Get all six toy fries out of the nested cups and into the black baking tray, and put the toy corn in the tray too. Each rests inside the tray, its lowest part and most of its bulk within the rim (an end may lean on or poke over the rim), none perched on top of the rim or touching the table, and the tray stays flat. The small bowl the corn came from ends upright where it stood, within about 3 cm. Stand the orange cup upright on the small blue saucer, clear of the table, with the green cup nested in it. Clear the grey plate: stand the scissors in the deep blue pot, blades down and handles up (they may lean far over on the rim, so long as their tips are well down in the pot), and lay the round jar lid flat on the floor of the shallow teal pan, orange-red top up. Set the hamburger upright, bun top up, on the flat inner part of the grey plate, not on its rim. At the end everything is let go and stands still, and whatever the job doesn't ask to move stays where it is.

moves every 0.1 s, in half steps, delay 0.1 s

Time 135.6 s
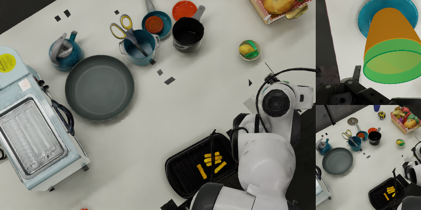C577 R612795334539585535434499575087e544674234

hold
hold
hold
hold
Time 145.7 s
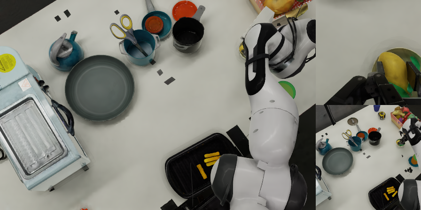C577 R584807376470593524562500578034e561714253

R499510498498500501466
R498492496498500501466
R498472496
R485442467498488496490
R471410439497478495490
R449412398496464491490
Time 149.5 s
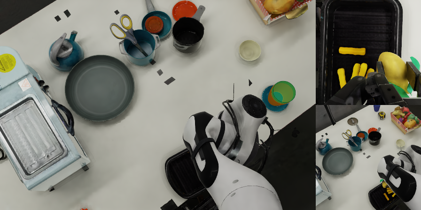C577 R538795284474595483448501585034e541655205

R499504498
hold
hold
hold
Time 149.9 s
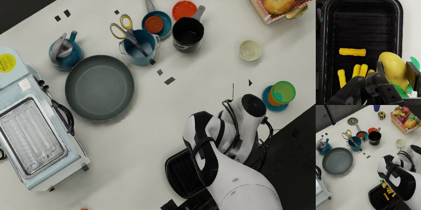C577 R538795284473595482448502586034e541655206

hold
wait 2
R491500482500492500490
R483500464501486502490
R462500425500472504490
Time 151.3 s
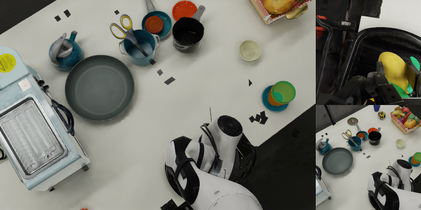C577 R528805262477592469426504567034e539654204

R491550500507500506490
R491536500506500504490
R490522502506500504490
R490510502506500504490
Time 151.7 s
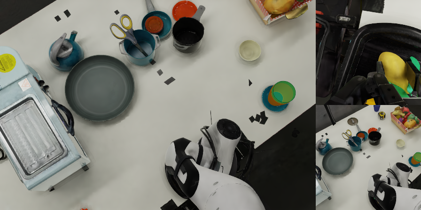C577 R528811261476592469426503567034e539656209

R490508502506500504490
R490508502506500504490
R490508502506500504490
R491508500
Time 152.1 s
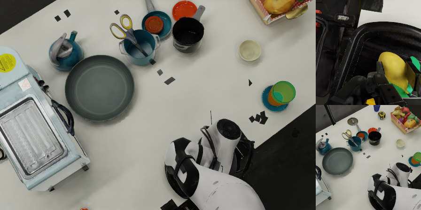C577 R528811262476592470426502567034e539656209

R496506495
R499506494
R501504493
R501504493
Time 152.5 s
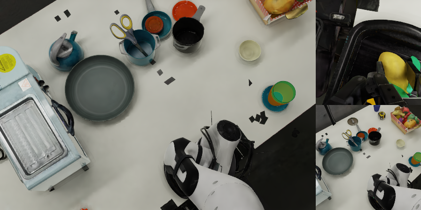C577 R527812263475593472426500567034e539656209

R501504493
R501504493
R501504493
R501504493
R501504493
R501504493
R501504493500500500514
R501502493500500500514
R501502493500500500514
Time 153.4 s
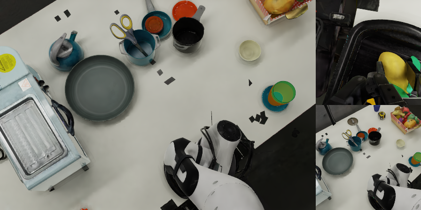C577 R527812262475593472426500567037e539656209

R502502495500500500509
R504498500
R504494505
R504494505
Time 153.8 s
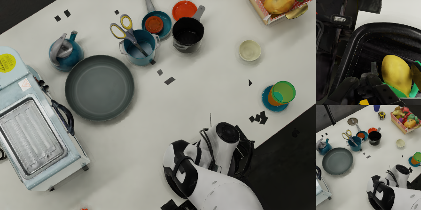C577 R527813261475593472425500567048e539657210

R502494504
R500494504
R499494503
R497494504
R499494503
R499494503
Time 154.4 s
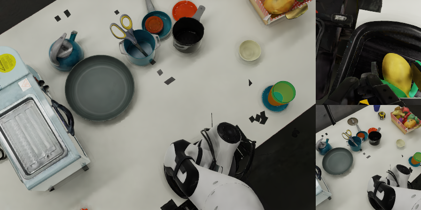C577 R527813261475593472425500567048e539657210

R498496501
hold
hold
hold
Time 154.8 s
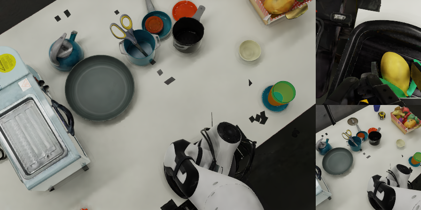C577 R527812262475593473425499567048e539656209

hold
R504478503
R508456507
R478434500499498498500
R448418489499496498500
R403428464500492496500
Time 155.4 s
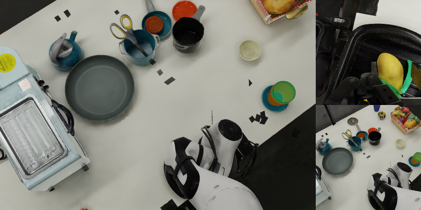C577 R525807263473592472425498566048e538655205

R366442446501488493500
R344458428501486493500
R340466419502488495500
R343470417502488495500
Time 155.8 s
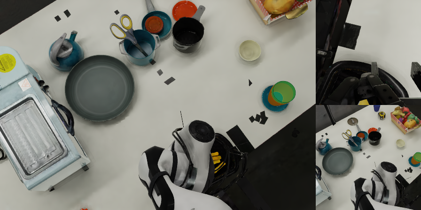C577 R505798257476592470420499560048e533652195

R349470424504490494500
R350472427504490494500
R349472430505490496500
R353474437503490496500
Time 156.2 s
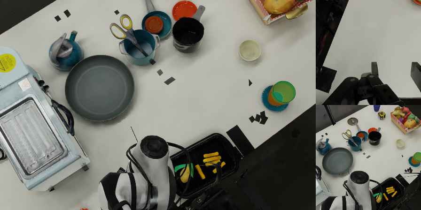C577 R480793245480593469415500553048e529651187

R353474446504490498500
R367478457504492498500
R381482464502494499500
R407492476
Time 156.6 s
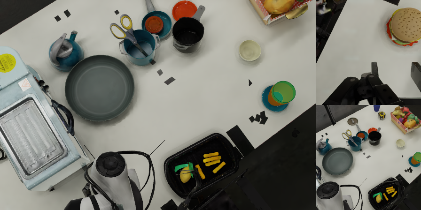C577 R459788236483594470412500547048e526651183

R426498484499500498500
R454506496
R470510503
R483512506
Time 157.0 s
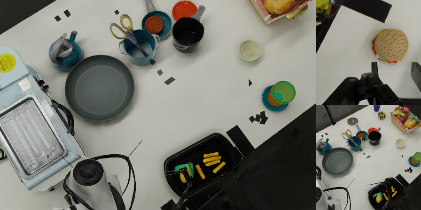C577 R449786232484594469411499545048e525651184

R490512507
R492512506
R492512506
R493510508
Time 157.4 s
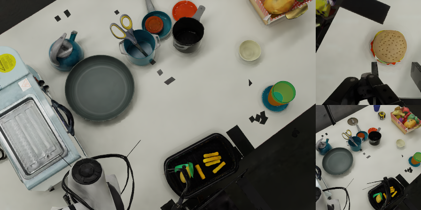C577 R448786232483594469411500546048e524651185

R494508507
R497506504
hold
hold
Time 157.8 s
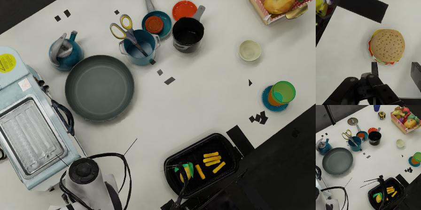C577 R447788232484594469411500546048e523652187

R504498503
R503496501
hold
hold
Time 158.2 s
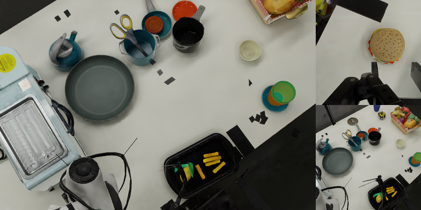C577 R447788233484594469411500546048e523652187

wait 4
R497512493502498499539
R492528488505498497540
R484554476509498496537
R480580467511498495528
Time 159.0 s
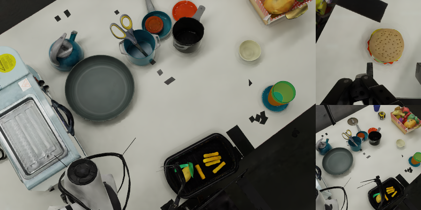C577 R447789233485594471411500546064e523652188

R481590460510498493520
R484590461506498495511
R487582468
R489574477
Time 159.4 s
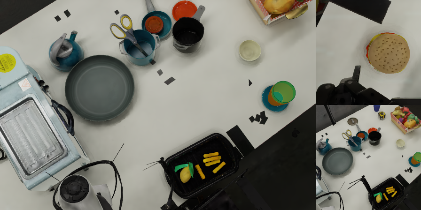C577 R444799228488596476410500544088e519654193

R491570482
R493568481
R494560483
R495554485
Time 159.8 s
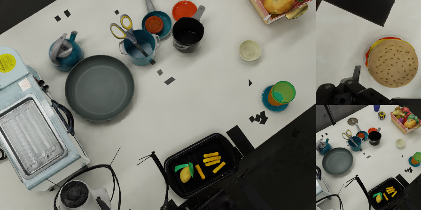C577 R443808226488596476410500544088e515657200

R497538488
R497524495
R498514496
R497508499
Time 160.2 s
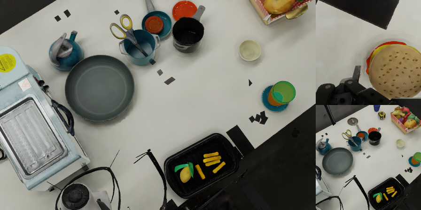C577 R442812224488596476410500544088e513659205

R497508499
R497508499
R499508498
R500506500
R500504500
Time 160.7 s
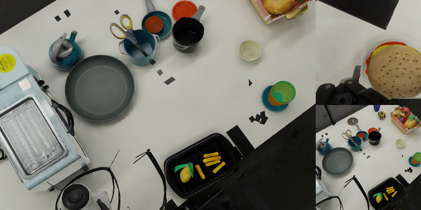C577 R442813224488596476410500545088e512659205

hold
hold
hold
hold
R498498501502500499460
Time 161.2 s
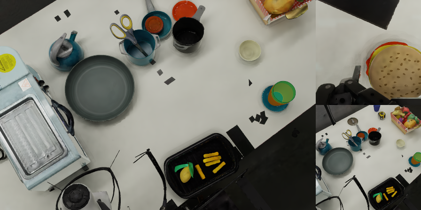C577 R442814224488596476411500545088e512660206

R500498500502500499460
R500498500502500499460
R500498500500500500460
R502498499500500500460
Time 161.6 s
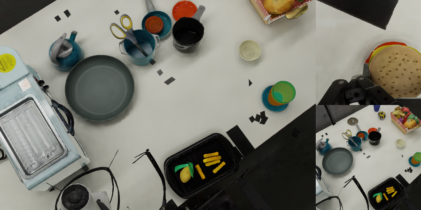C577 R442813224488596476411500545066e512660205

R504498498500500500460
R504478500500500500460
R507458501500502500460
R529416515
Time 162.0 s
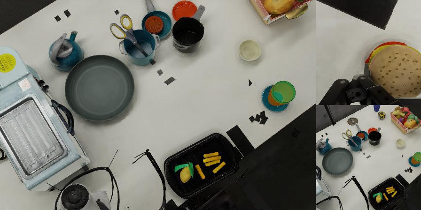C577 R442813224488597477411500545065e513659204

R554378525500506500490
R587362547500510500490
R617362560503512501490
R627380581503514501490
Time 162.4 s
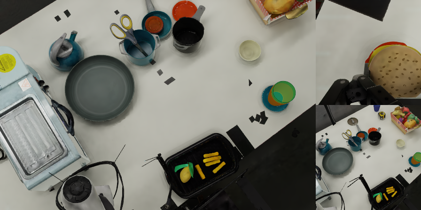C577 R447800230488596476413501549065e519654194

R626398597503516501490
R594424619501516502490
R567446636498514501490
R533470653496512502490
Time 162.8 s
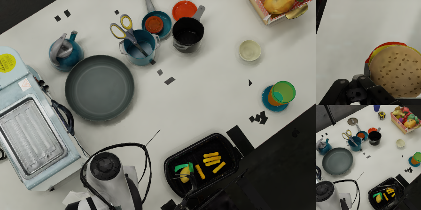C577 R463785247486597481418499557065e527651183

R505488664494512501490
R484510671492512502490
R471524676490512502490
R462538675490512502490
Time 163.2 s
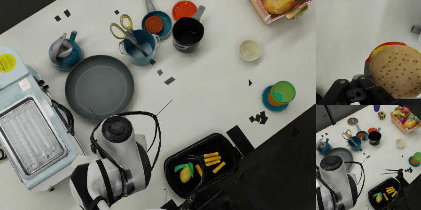C577 R466781271484598484422498563065e527653195

R458542677489510501490
R454548677489510501490
R449548677490510502490
R448548669492508502490
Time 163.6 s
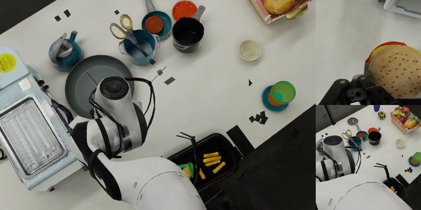C577 R462786296483597484426498568065e524662216

R449548662492508502490
R451542639492506502490
R456536621494504501490
R464526592495504503490
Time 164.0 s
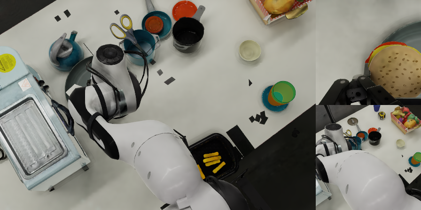C577 R457793318482597484429499571065e520676234

R471518569
R479506543
R485498525
R490494511
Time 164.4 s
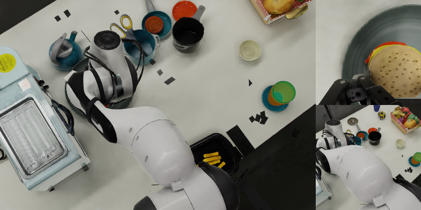C577 R454797328481597483431499572065e517686241

R494492505
R496492502
R496494502
hold
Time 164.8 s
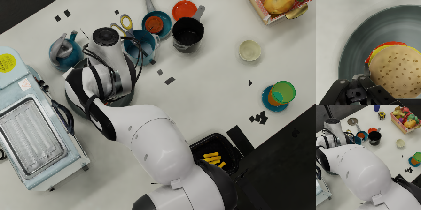C577 R453796329481597482430500572065e517687242

hold
hold
hold
hold
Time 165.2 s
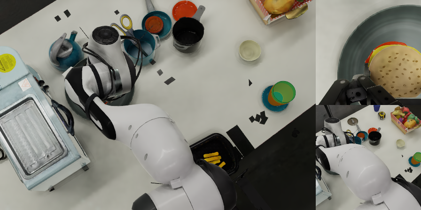C577 R453796329481597482430500572065e517688242

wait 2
R496504515
R492508530
R487526553500502500490
R483544572500504500490
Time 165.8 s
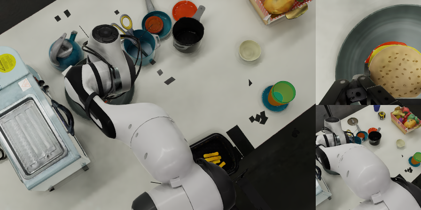C577 R452796331481596482430500572065e516690243

R487562561
R490574545
R493570528
R495560518
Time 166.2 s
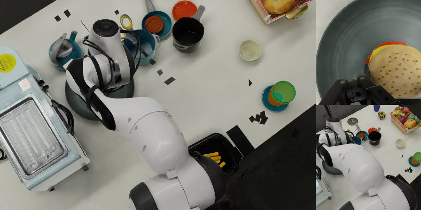C577 R451804337480596481432501573065e514700248

R496544515
R498534514
R498520514
R499510516
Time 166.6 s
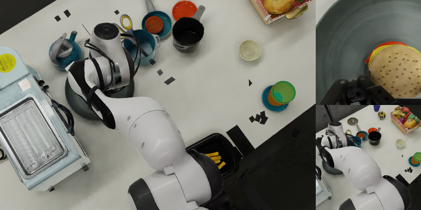C577 R450811337481596480432502573065e513706250

R498504514
R500506513
R502506513
R502506513
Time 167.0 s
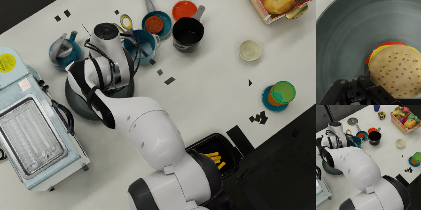C577 R450812338481596480432501573065e513707250

R500504509
R501504506
R502504504
R501504502
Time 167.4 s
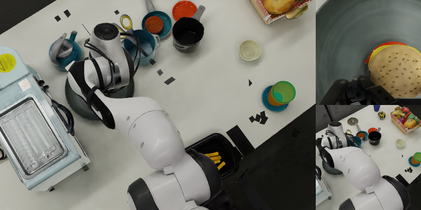C577 R450812339481596482432500573065e513707250

R502504499
R502504499
R502504499
R502504499
R502504499
R502504499
R502504499
R502504499
R502504499500500500523
R502502499500500500523
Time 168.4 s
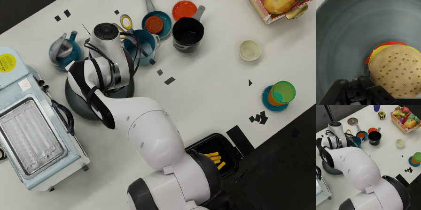C577 R450812339481596482432500573065e513707250

R502502499500500500523
R501498497500500500516
R496490497500500500508
R496484497
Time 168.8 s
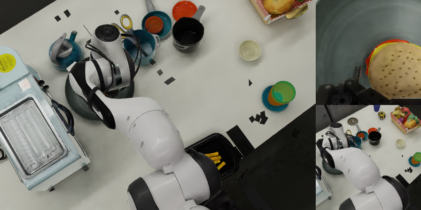C577 R451814340481597482432500573088e513708250

R496484497
R498484496
R500486496
R502492495
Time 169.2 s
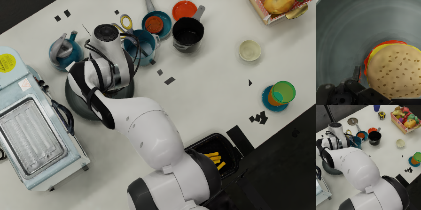C577 R450813340481597483432499573088e513708250

R501496493
R503500492
R502502490
R503502492
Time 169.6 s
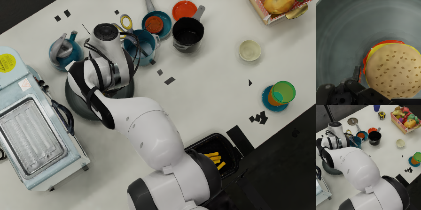C577 R450812340481597483432499573088e513707250

R502500495
R501498497
hold
hold
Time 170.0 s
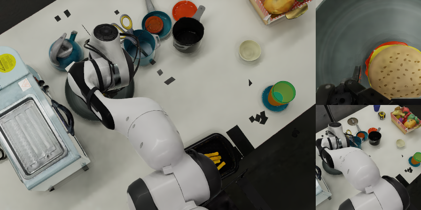C577 R450812339481597482432500573088e513707250

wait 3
R504482503
R507464506
R514430511
R519404517
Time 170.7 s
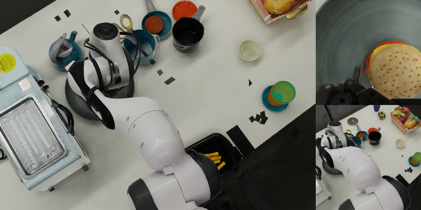C577 R451810339481597482432500573088e513705249

R526386523
R529378528
R527392529
R523410529
